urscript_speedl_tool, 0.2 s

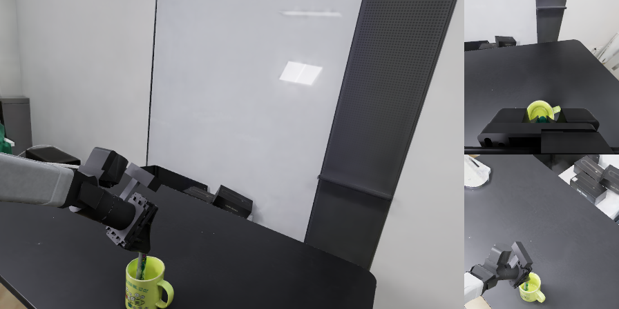R -144 400 546, 55 62 56, 72 -2 -69, 14. Camera 559, 4 28 96, 99 -14 0

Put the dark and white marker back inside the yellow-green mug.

speedl(in_tool([-0.081, -0.001, 0.058, 0.02, 0.04, 0.00]), a=5)
rq_move(255)
